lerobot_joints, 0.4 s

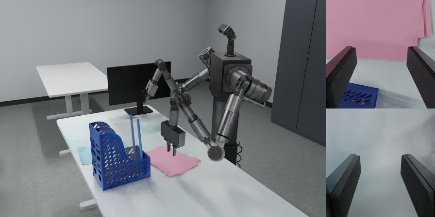R joints 140 -76 -96 -102 22 124 8, 514 -326 179, 43 5 -90, 10 -100 -1, 31. L joints -115 -71 119 -126 -44 126 96, 408 366 122, 3 -14 -99, -51 85 -13, 40. Camera 615 1835 913, -10 -93 -34, -99 11 0
{"right_j1.pos": 140.0, "right_j2.pos": -75.8, "right_j3.pos": -95.9, "right_j4.pos": -102.5, "right_j5.pos": 22.4, "right_j6.pos": 124.2, "right_j7.pos": 7.6, "right_grip.pos": 38, "left_j1.pos": -115.0, "left_j2.pos": -70.9, "left_j3.pos": 119.0, "left_j4.pos": -125.7, "left_j5.pos": -44.4, "left_j6.pos": 126.0, "left_j7.pos": 95.6, "left_grip.pos": 50}

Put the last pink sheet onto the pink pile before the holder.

{"done": true}
